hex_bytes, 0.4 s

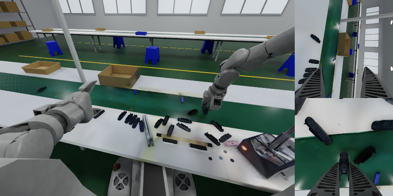R 389 524 595, 11 94 33, -95 0 31, 26. L -223 299 424, 0 33 94, -3 -94 33, 119. Base. Camera 577, 0 59 81, 100 0 0

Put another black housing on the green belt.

7BB77E9AD7BF81F708D15800800800800800800033800800800
